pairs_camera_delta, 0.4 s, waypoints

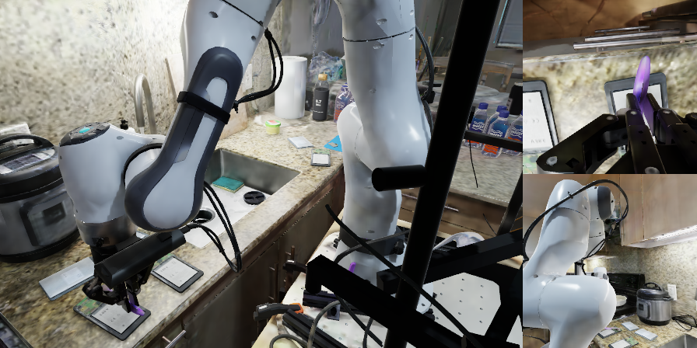R -247 241 647, 0 88 48, -64 36 -68, 12. Camera 577, 0 -88 -47

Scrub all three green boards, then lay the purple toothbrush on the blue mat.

position x=-5 y=+10 z=+5 rotation rx=+0.1 ry=-10.0 rz=-4.1 grip=-12
